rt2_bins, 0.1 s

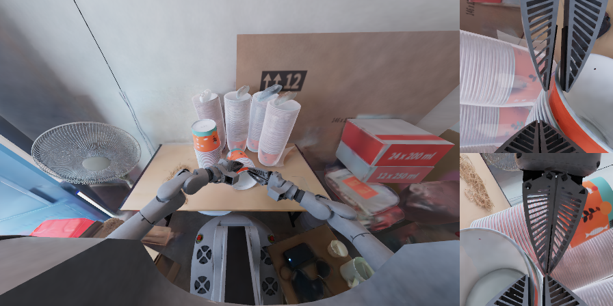R 346 -76 169, 64 76 -9, 33 -17 93, 12. L 379 -29 180, 65 -62 -44, -43 17 -89, 0. Base. Camera -110 22 708, 74 2 -67, 1 -100 -1

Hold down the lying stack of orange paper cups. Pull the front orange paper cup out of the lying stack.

0 128 128 128 128 128 128 222 128 127 128 128 128 128 255 128 128 128
